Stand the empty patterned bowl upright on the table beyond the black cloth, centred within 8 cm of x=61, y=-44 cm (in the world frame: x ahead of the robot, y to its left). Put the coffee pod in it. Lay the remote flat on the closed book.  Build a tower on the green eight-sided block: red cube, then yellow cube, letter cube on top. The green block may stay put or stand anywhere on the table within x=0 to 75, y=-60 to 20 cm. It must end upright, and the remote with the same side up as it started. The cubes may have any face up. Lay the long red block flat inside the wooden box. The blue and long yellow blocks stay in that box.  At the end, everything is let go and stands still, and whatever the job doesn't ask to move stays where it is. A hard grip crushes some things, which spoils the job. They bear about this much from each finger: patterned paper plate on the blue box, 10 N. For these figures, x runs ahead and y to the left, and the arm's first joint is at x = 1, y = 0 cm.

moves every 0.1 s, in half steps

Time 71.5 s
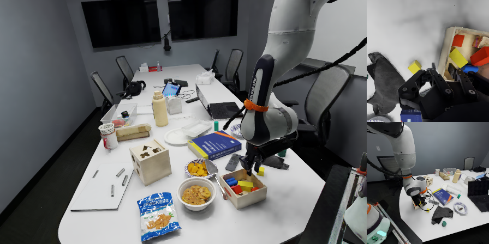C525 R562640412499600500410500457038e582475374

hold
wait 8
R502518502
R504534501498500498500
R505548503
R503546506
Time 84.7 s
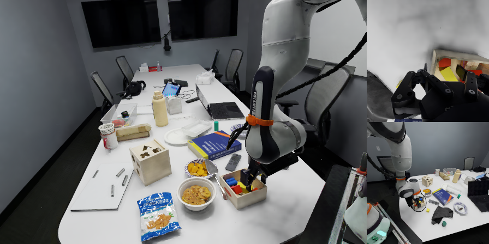C525 R560645396501600499409500458073e576478374

hold
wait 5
R498510500
R498516500
R498522500
R496522503
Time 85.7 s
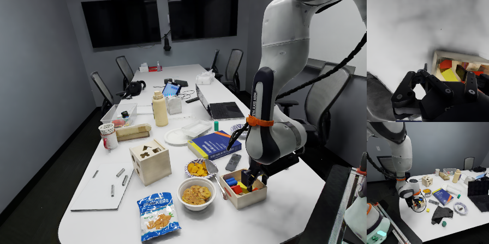C525 R561646396501600498409501458073e576479375

R495518505
R491514508
R491510509
R491508509
R491508509
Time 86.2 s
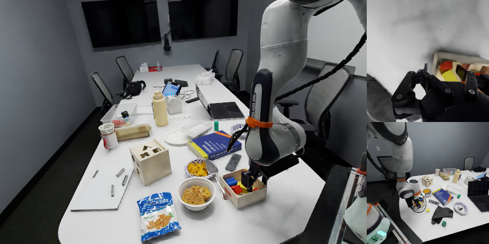C525 R561647396501600498409500458073e575480376

R493508507
R495506505
R498504502
hold
hold
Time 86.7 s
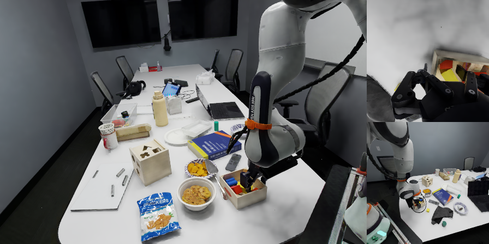C525 R560648396501600499409500458073e575481377

hold
hold
R501498506
R502498510
R503498516500500502500
R505498519
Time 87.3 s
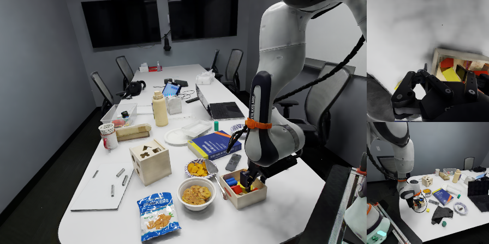C525 R560648398500600499410500457073e575482377

R505500519
R507500519502500502500
R504500513
R504500513
R505502515
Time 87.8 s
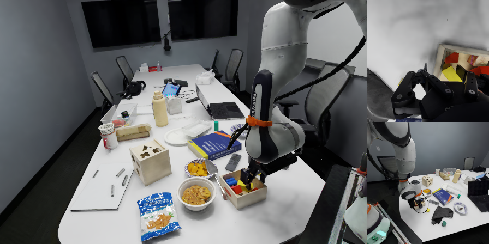C525 R561648401499600501410499457073e577482379

R505502515
R504502512
R505504505
R504504501
R504504501
R504502501
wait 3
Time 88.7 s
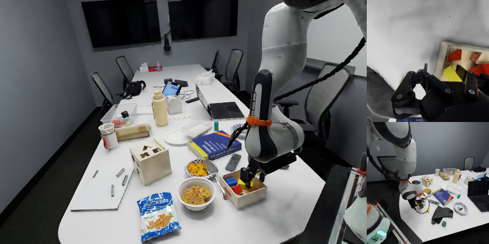C525 R562648403499600501410499457073e578482380

hold
hold
hold
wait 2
R497480494500500500500
R497462492502500502500
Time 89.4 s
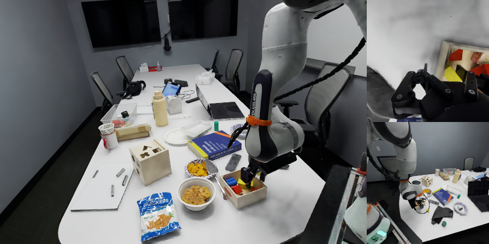C525 R562648403499600501410499457073e578482379

R505458491500504500500
R516458489498508498500
R524464484498512498466
R528470483500514498466
R525476480500514500468
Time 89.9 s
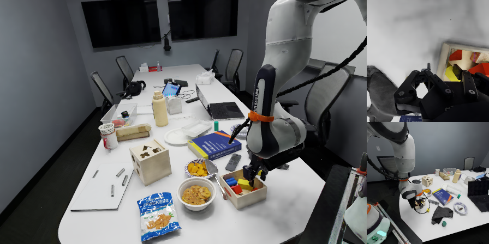C525 R564645403500600500409500458054e580479377

R525480480500516500479
R520482485500516500489
R516484487500516502500
R516486487502516502500
R512486488502514502500
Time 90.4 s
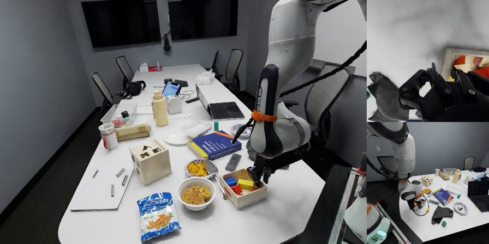C525 R568646401501600498407500462038e581478378

R506486489502512502500
R501484492502510502500
R499484492505510503500
R499484492505510503500
R499484492505510503500
R499486496504508501500
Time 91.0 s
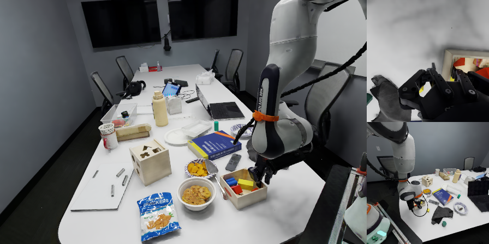C525 R569645400500600499406500465038e582478378

R498486498502506502500
R498490500
R498494502
hold
hold
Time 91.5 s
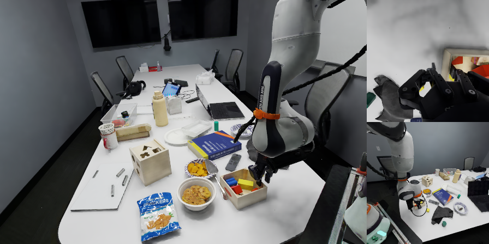C525 R568643400500600500405500467038e582477376

R500504500
R500504500
R500504500
R500504500
R500504500
R500504500
R500504500
R500510500
R500516502
R500522502
R501524504
R499522506
R497518509
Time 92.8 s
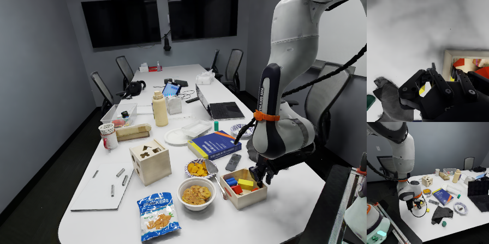C525 R569645399500600499405500468038e582478378

R497514509
R497510509
R497510507
R497508507
R497508507
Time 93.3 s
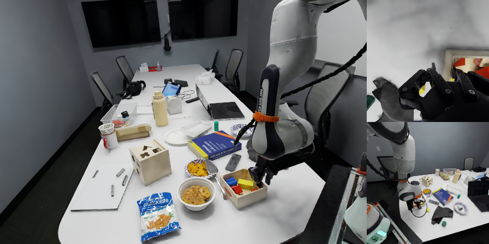C525 R569646400500600499405500468038e582479379

R499506504
R498504502
hold
hold
hold
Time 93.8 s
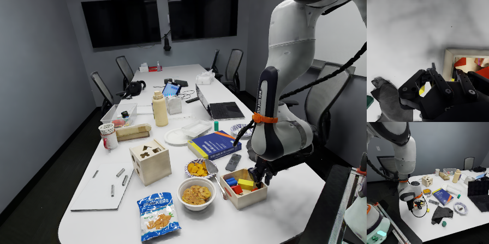C525 R569647400500600499405500468038e581480379

hold
R495498497
R493498493
R488498490
R486498486
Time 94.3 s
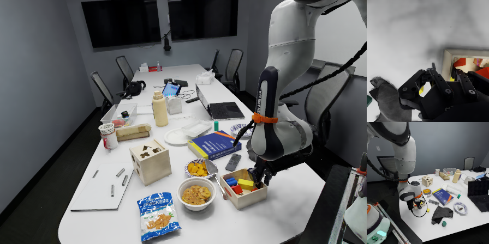C525 R568647400500600499406499467038e581480379

R485498484
R487500482
R490500485
R494500487
R496498488
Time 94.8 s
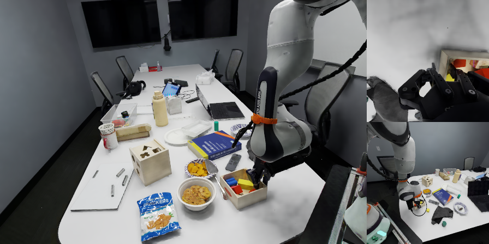C525 R566647398499600499406499465038e580480379

R498498490
R498498490500506498500
R498498490500506498500
R499498492
R501498494
R504498497
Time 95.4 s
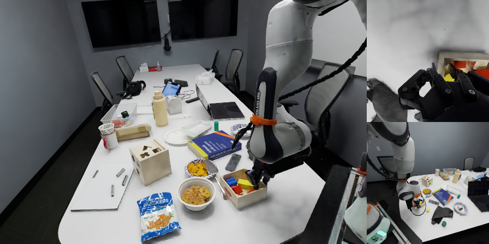C525 R565647397500600499406499466038e579480378

R506498501
R507498503
R505498503
R503498504
hold
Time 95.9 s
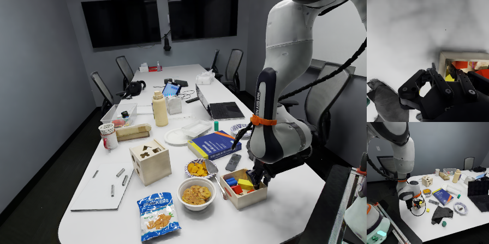C525 R566647397500600499405500468038e579479377

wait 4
R502474500502498502500
R506450501
R497430496507496505500
R490418489507492505500
R468422477507480505500
R452432467505472505500
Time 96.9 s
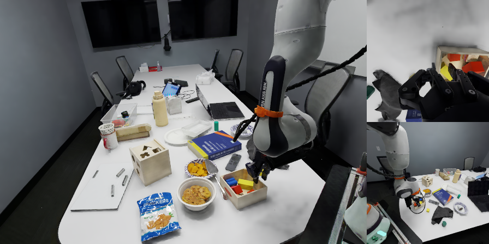C525 R563637398497600505407499464038e582472370

R456452469503474504500
R465482471498478500500
R476508478495482497500
R479522483493484495500
R484526490493488495500
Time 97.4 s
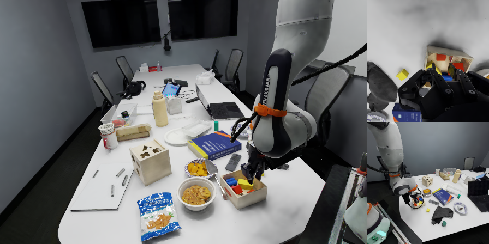C525 R556634393496600505411498454038e581469363

R489532498493492495500
R496534503493494495500
R499536504493494495500
R499538504493496495500
R499538504493496495500
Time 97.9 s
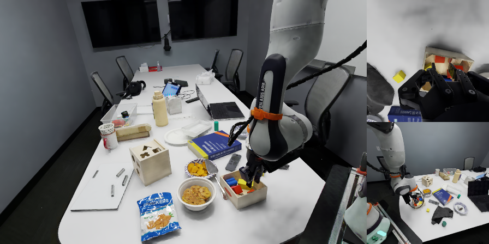C525 R555637392497600503412499453038e579471365

R499538504493496495500
R499532504495496495500
R498524502495496497500
R498520502495496497500
R498516502495496497500
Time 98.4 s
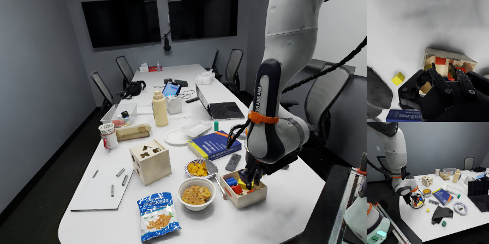C525 R555639393498600502412499453038e577474367

R498514502495496497500
R498514502496496499500
R498512502
R500510502
R502506502
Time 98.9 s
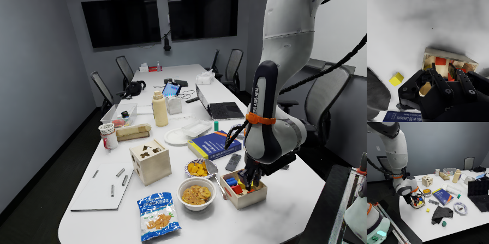C525 R555641393499600501413500451038e576475368

hold
hold
hold
R497496496
R497496496
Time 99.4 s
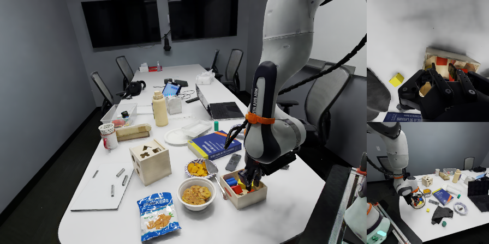C525 R555641393499600500413499451038e576475369

R497496496
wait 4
R502506498
R502514498500500498500
R502520498
R501526496
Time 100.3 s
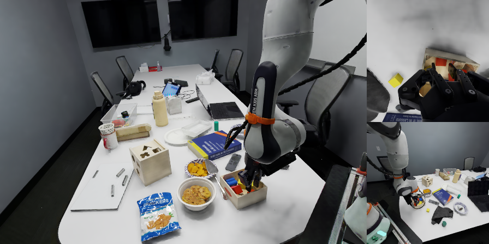C525 R555642393499600500413499451038e576476369

R499530496
R498532498500500498500
R494534501
R494528503
R495522505
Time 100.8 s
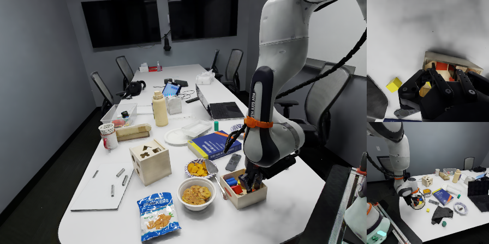C525 R556645391501600498413499451038e574478372

R495516505
R495514507
R495512507
R495510505
R496508503
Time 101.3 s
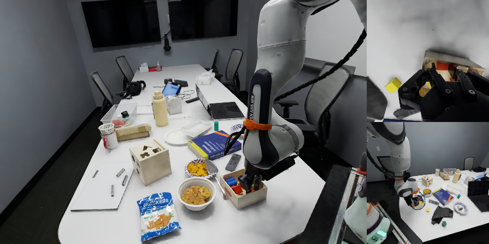C525 R555647392500600499413500451038e573479373

R498506500
hold
hold
hold
hold
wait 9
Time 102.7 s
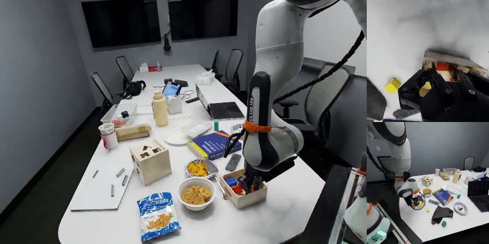C525 R555647392500600499413500451038e572481373

R500496500500500500462
R500496500500500500462
R500496500500500500465
R500496500500500500472
R500496500500500500472
R500496498500500500472
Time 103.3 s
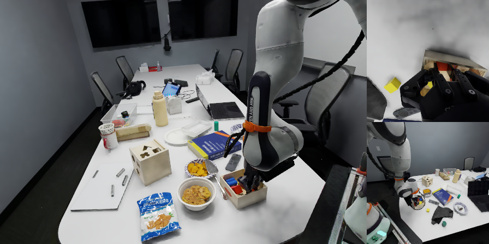C525 R555647392500600500413500451029e572480373

hold
hold
R504500497
R504500497
R504486497
R504472497
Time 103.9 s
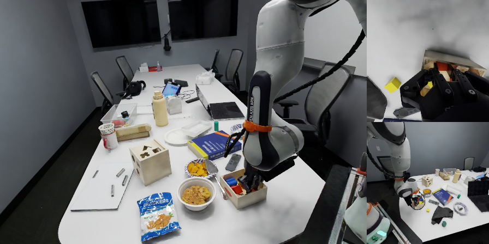C525 R555646392500600500413500451029e572479372

R502458498502498502490
R501448496
R501442494501500504490
R503438493
R510430500503500506490
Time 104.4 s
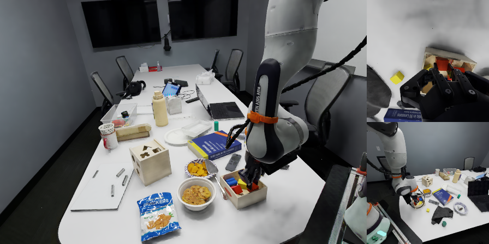C525 R555638393498600502413500450029e578473366

R515422506505500507490
R535430527505500505490
R549438543
R558448555
R566464568
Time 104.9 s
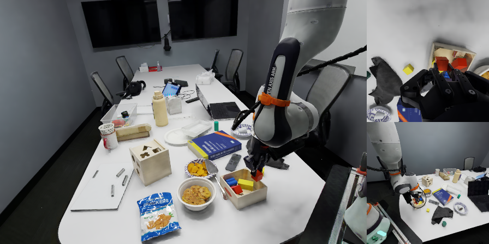C525 R561627399495600506412499453029e588465359

R571478574500494498490
R571488576499492496490
R567496576497492496490
R564498581495492497490
R562500583495492497490
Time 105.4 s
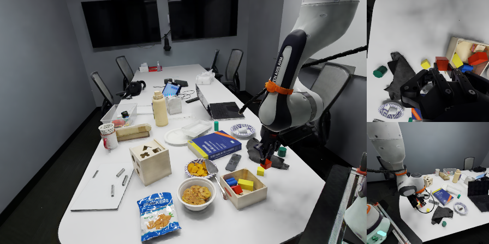C525 R574624411497600506412500453029e596463360

R565502587495492497490
R565504587495492497490
R565508587495492497490e509518543
R567512586493492497490e506520548
R565516587493492497490
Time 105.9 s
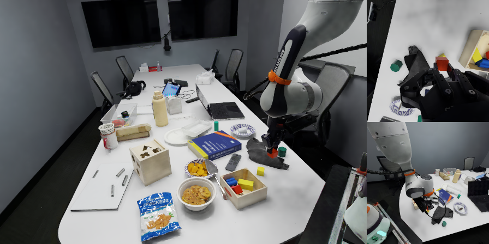C525 R586622425498600505412501453029e600464363

R563518587493492497490
R565520589493494497490
R567522588493494497490
R569522588493494497490
R569524588494492499490
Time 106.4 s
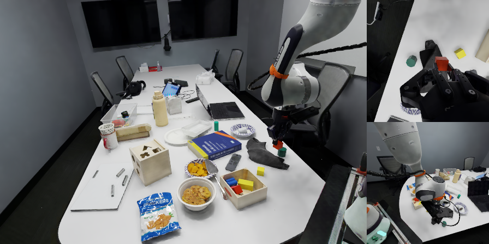C525 R598621439499600504412501453029e602466369

R569526588492492499490
R569528588492492499490
R564542583492494499490
R554552572494494499490
R544560562494492499490
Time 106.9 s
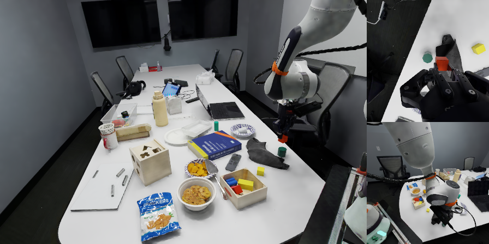C525 R609623451500600502412501453029e605471376

R535560551494492499490
R527554544494492499490
R519544531494494501490
R514542524496494501490
R511542518496494501490
